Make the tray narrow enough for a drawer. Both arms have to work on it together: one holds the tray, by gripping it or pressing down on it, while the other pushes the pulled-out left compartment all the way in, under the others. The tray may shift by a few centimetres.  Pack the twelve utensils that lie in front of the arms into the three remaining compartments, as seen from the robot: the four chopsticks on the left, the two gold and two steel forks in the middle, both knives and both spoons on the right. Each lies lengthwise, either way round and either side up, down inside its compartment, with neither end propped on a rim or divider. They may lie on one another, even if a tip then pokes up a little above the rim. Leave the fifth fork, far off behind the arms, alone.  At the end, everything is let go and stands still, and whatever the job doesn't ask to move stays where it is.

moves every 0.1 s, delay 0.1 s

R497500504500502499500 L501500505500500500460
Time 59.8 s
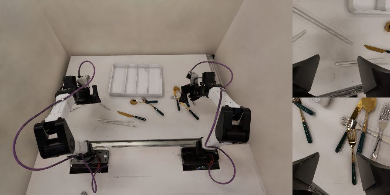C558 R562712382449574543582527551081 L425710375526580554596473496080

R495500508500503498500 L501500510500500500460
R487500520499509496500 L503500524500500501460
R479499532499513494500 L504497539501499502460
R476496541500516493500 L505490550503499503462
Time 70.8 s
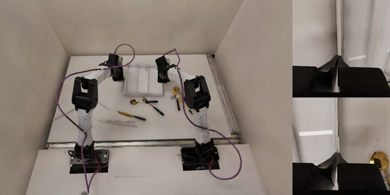C558 R532728426502584554600500496003 L464726427525583549596473496000

R499493495498499501521 L464470495502497509500
R499480498 L454482490501498512500
R498461501502499502500 L440492480500502514540
R498447502503499501500 L427498473500505516540
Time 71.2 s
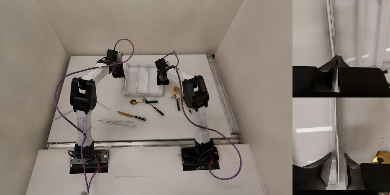C558 R532733423503587550600499496025 L467716427532580551594469490003

R498446504504499502500 L430502477499503517534
R497438507506499502500 L428502480500503517500
R497443506506499502500 L430502478501506517500
R497444505506499502500 L426506468500509518500
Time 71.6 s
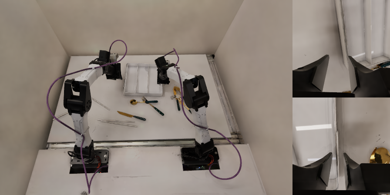C558 R532730423504588547600498495025 L457715422534580549594471482040

R497446506507499503500 L424504465500511518500
R498451505507499503500 L433502474500506517500
R497453506507499503500 L433504473500507517500
R497453507508499503500 L434507467499509517500
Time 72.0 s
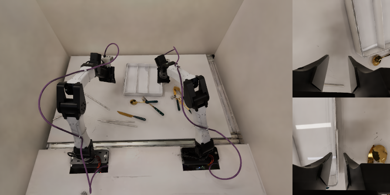C558 R533728422504589546600498495025 L447714416537580548592476470040

R496452508509499503500 L430510460497511517500
R494453504509493503500 L427508458497512517500
R494454504509493503500 L436507466497507516500
R492456500508488503500 L438509462496509516500
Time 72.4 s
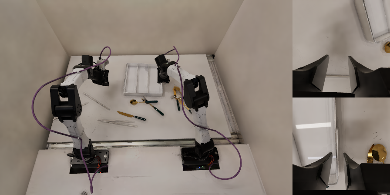C558 R532726422503589546600498496025 L437714410539580546588481458040

R492464495507484503500 L440510459495510516500
R490473488505478502500 L436511454495512516500
R488476485505473502500 L431510451495513516500
R488473492507477502500 L441509457494509515500
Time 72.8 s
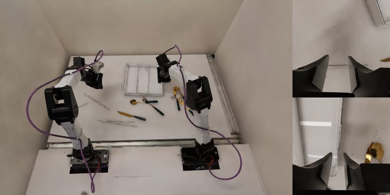C558 R531723419497589546600500508025 L427714405541580543584486447040

R485471494508475502500 L445509455494510515500
R484470493509473503500 L447510452493512515500
R482472488508469503500 L442510447493514515500
R482473484508467503500 L436510444492514515500
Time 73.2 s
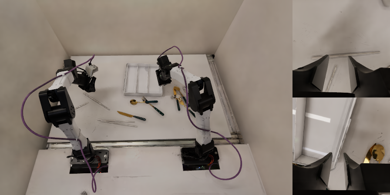C558 R530723416488589544597501524025 L419714401541581541579491439040

R483471491508474503500 L447510450492510513500
R482472491508473503500 L452510449491512512500
R481473490508472503500 L453508448491514512500
R481475485508468503500 L448507444491516512500
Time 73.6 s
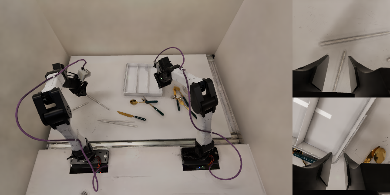C558 R528722410476589540588502548025 L406714393541583538571497430040

R481475481507466503500 L442507441491516513500
R480474482508465504500 L441510442491515512500
R480475482507465504500 L445515443491514512500
R484477485506472503500 L458516450490511510500
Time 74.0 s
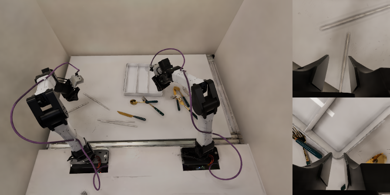C558 R525722405466588533573503569025 L394715385541584535562503422040

R484478482505472503500 L463527452488508508500
R485479479505472503500 L467537452487506507500
R487479481505476503500 L474537453485504506500
R486479479504474503500 L480535454485503505500
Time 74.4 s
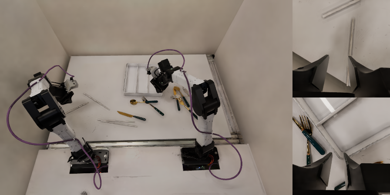C558 R523721401458587525556503583025 L386717382540585535557508418040

R485478478504472503500 L481529459486502505500
R484480475504468503500 L483524462486501506500
R483481474504466504500 L485523462485501505500
R485480479504473504500 L487521461485500505500
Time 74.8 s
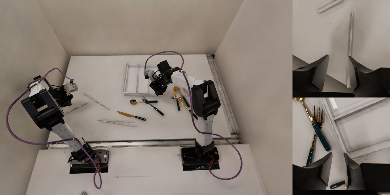C558 R521722396454588515537503593025 L385721380540585535555508417040

R487483483504477505500 L487519460485500505500
R488486486504481504500 L487519460485500505500
R489488487504482504500 L487518460485500505500
R489490486503484504500 L487516463486500505500
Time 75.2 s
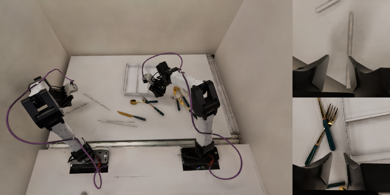C558 R519722393452587508521503598025 L385722380540585534554508416040

R490492485502485504500 L489511471488500505500
R491493486501487504500 L494507479490501504500
R491493486501487504500 L497504487493501503500
R491493486501487503500 L498503492495500502500
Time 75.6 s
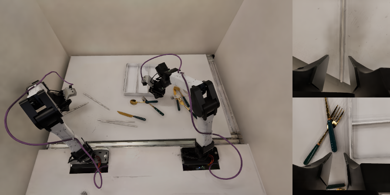C558 R518723391450587505511501599025 L381725372538589527555502416040

R492493487500488503500 L498502496497500501500
R492492488500490503500
R493492490499493503500
R494492491500494503500 L499498503
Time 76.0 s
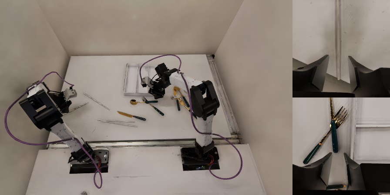C558 R518723390450586502505500600025 L381726370537590523554499416040

R493492491500495503500 L500498503
R493492492500495503500 L500498503
R494492492500495503500 L499498503
R496493494500497502500 L499498503
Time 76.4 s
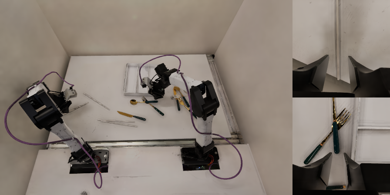C558 R517723389449586500502501600025 L381726370537590523554499416040

R499493497 L499498503
R500493499 L500498503
R500494500 L500498503
R500495501 L500498503
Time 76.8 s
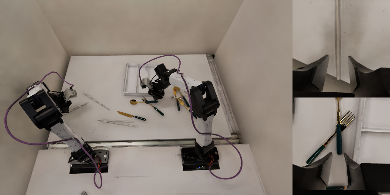C558 R516722387448585498500502600025 L381726370537590523554499416040

R500498501 L499498503
L499498503
L499498503
L499498503
L499498502
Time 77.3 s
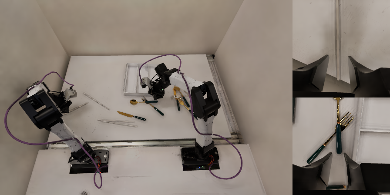C558 R516721388447585499500501600025 L381726370537590523554499416040

L499498502
hold
hold
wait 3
R500505501 L500500500500500500490
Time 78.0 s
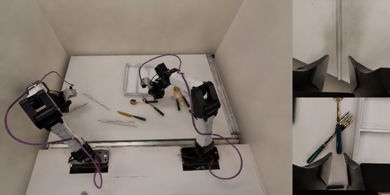C558 R516721388447585499500501600025 L381726371537590523554499416040

R500508501500499500500 L501500501500500501490
R499519501 L502507502500501501492
R498527502500498500500 L502512502
R497531503 L503517502
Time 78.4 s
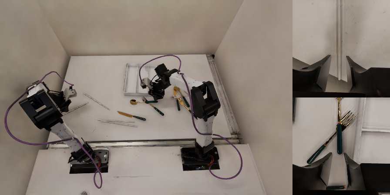C558 R516722387448585499500501600025 L381726371537590524554500416031

R496530504 L505519500
R496527504 L507523496498501498500
R496523504 L508525495497501498500
R497520504 L509524495497501498500
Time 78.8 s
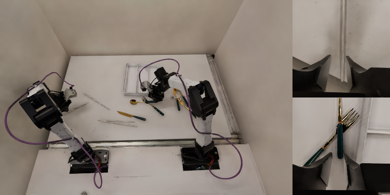C558 R516728386448585498499502600025 L380728372535590526554503416031

R497520504 L508522495497501498500
R498520503 L508521495497501498500
R498518503 L508519495497501498500
R499517502 L509519494497501498500
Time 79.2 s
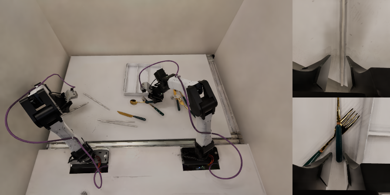C558 R516731387448585499499501600025 L380731372536590525554502416031

R499517502 L509519494497501498500
R499516502 L509517494497501498500
R499514501 L509515494497501498500
R499512501 L509513493497501498500
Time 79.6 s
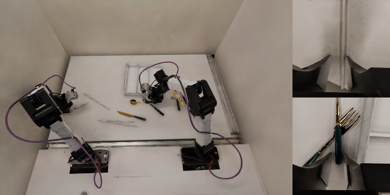C558 R516734387447585499499501600025 L380734372535590526554502416031

R499510501 L510511493497501498500
R499510501 L510511492497501498500
R499510501 L510511492497501498500
R500509500 L509509494497501498500
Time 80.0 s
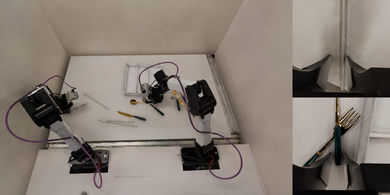C558 R515735387447585499499501600025 L380735372535590525554502416031

R500505500 L506506497
R500504500 L506506496
R500504499 L506506496
R500504499 L506505496
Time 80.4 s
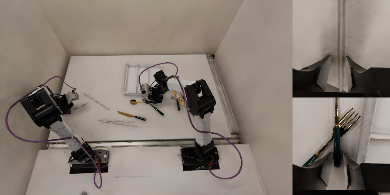C558 R515736388447585499498500600025 L380736372536590525554502416031

R501504499 L506505496
R501504499 L506505497
R501503499 L506505497
R501503498 L506505497
R501503498 L506506497
R501503499 L506506497
R501503498 L506505497
R501501498499499499475 L507504495
R501499498499499499475 L508502493498502499500
R502499498499500499483 L508501493498502499470
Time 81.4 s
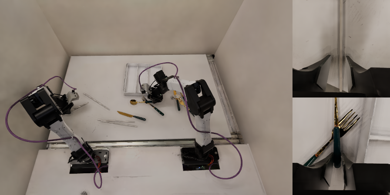C558 R515736388446584499498500600016 L380736372536590525554502416031

R502499498499500499486 L508501492498502499470
R502490498499500499486 L507500494498502499481
R502482498499500499486 L504500498
R502467498 L504499498
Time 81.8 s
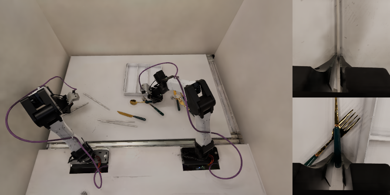C558 R515736388446584499497500600015 L382736370537590523554499416005

R502453499 L503498498
R500446502 L503498499
R499432504 L503484499
R500421502503500501490 L503470499
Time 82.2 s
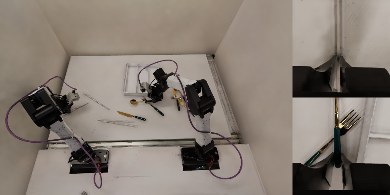C558 R515731387449586495497504600015 L382736370537590523554499416005

R501429501504500502490 L503470499
R501435500505500502490 L500456501
R504447495504501501490 L498447502503501503496
R503453496 L498445502503501502496
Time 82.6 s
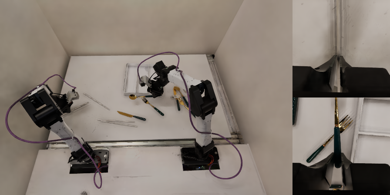C558 R515719388449586495497504600015 L383731370539590521554497416005

R502457499504501502490 L499450501502501502496
R501460501505501502490 L501460498
R502465504505506502490 L503472496
R503466507506511502490 L503479496
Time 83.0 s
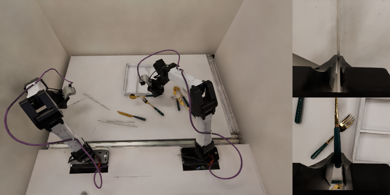C558 R515715387450586493497506600015 L382721371538590523554499416005

R504467513506519503490 L501482498
R505467519507525502490 L499482501502501502496
R507468522507530502490 L498482502503501503496
R509471524507533502490 L498484502503501503496
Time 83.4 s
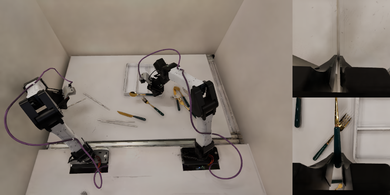C558 R515714389449586499509507599015 L383719370539590521554497416005

R510472525507534502490 L499489501502501502496
R510472526507535502490 L500496500
R509470527508535502490 L500502500
R510469528509536502490 L500504500
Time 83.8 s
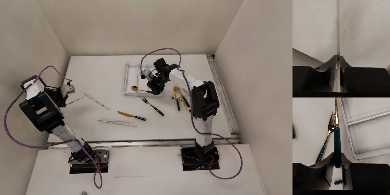C558 R516715392452587509531507595015 L382715370537590524553500416005

R510469527509536502490 L499504500
R511468528509536502490 L499504499
R511467528509536502490 L499504499
R511467529509536502490 L499504499
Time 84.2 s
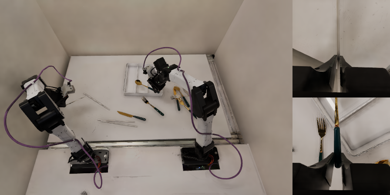C558 R518715398460589524560505580015 L382715370537590524553500415005

R510467530510537502490 L499504499
R509467532510537503490 L499504499
R507467534511536503490 L499504499
R507470533510536503490 L499503500
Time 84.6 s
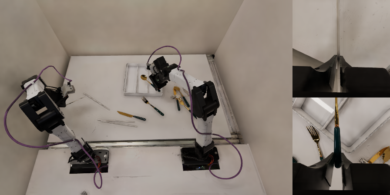C558 R520714402471589534580504559015 L382715370537590524553500415005

R507474532509536502490 L499503500
R508476531509536501490 L499503500
R509476529508536501490
R510475526507536500490
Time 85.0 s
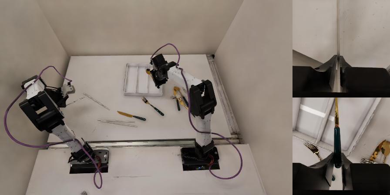C558 R521713409482588543594503534015 L382716370537590523553499415005

R511480523507534500490
R512486520507531499490
R511501514507524499490
R510512511507517499490
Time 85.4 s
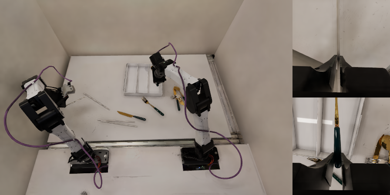C558 R521714413493588547599502511015 L382716370537590523553500415005

R507517511508512500490
R506508511508509500490
R503505515509508500490
R502499517510507501490
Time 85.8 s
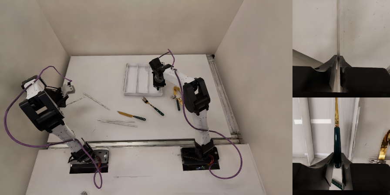C558 R523724412499590544600500502015 L382716370537590523553500415005

R502499516510506500490
R503501513509506500490
R503498513509505500490
R503495513509505500490
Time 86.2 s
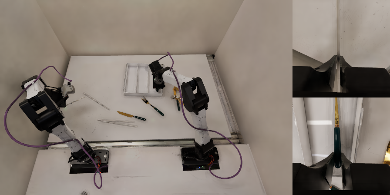C558 R523730413499589545600501500015 L382716370537590523553500415005

R503492513509505500490
R504493512508505499490
R505495510507505499490
R505497509506505499490
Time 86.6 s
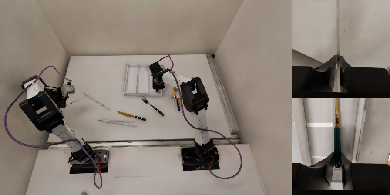C558 R523732414498588548600502500015 L382716370537590523553500415005

R506496508505505498490
R506494507505505498490
R506492506504505498490
R506492505504505498490
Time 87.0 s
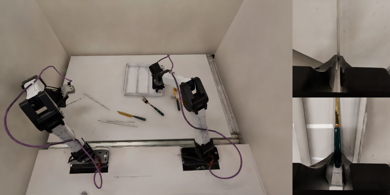C558 R522733415498587549600502500015 L382716370537590523553500415005

R506492505504505498490
R506492505504505498490
R506492505504504498490
R505492505503503499490
R503492504503502499490
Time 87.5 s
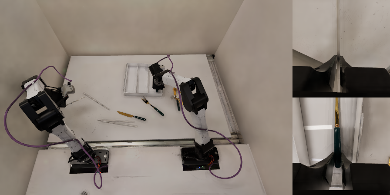C558 R523733415500587550600501497015 L382716370537590523553500415005

R501492503
R500493503
R499493502
R498493502
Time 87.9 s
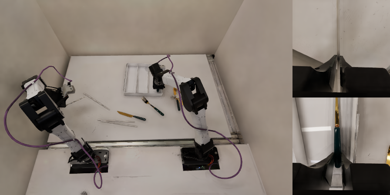C558 R524733416503586551600499496015 L382716370537590523553500415005

R498493502
R498493502
R498493502
R498494502
R498493502
R498494502
R498495501
R499497501
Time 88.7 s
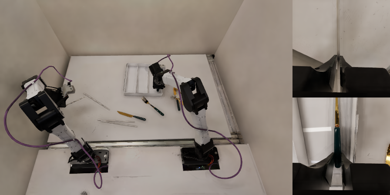C558 R524732416503586552600500496015 L382716370537590523553500415005

hold
hold
hold
R499500500500499501514 L504500502500499500496
R499499500500500501508 L509500505500497500496
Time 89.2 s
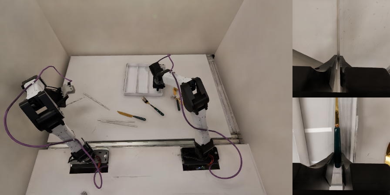C558 R524731416502585552600500496015 L382716370537590523553500415005

R499488500500500501507 L521500512501493499496
R500478499 L534499520501490499496
R500471498 L539496524502489500496
R500465499 L539491529504486500496
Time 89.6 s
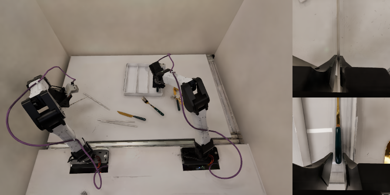C558 R524729416502585553600501496023 L388718373538590522556497417005

R501464498 L537490530505484500496
R502467495497499499500 L536491530505482500496
R510480487496497498512 L539493531504482500496
R518491479496494498512 L539492532504481500496
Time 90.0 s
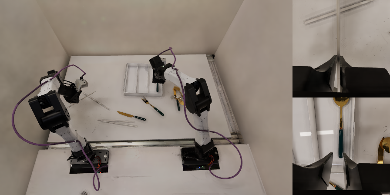C558 R523717418500583556600503496024 L400718380535590526565497424005

R524500474496492498509 L537491532505481500496
R531506469497488498500 L536491531505481500496
R534506473499486499500 L536491531505481500496
R537506475501485500500 L536490532506481501496
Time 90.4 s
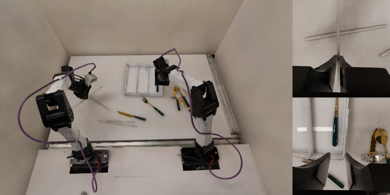C558 R527715410498584554600502502034 L411718387532590530573496432005

R535503477502484500500 L537491533506481500496
R532502477503483501500 L537491535506481500496
R530503477503483501500 L536492536506481500496
R531505475502482501500 L537492539506481500496
